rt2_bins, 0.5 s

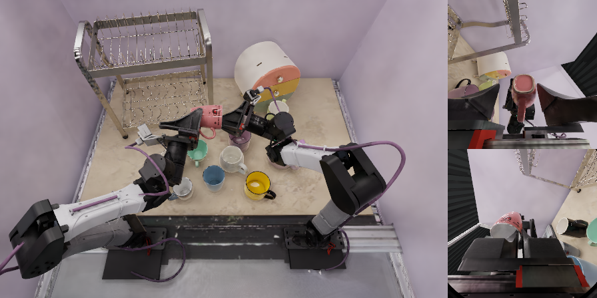R 298 28 297, 29 93 23, 23 17 -96, 6. L 288 87 317, 97 -14 20, -22 -13 97, 89. Camera -114 10 858, 49 -1 -87, 0 -100 1

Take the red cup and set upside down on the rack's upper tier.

0 128 128 127 127 127 128 255 128 128 128 128 128 128 221
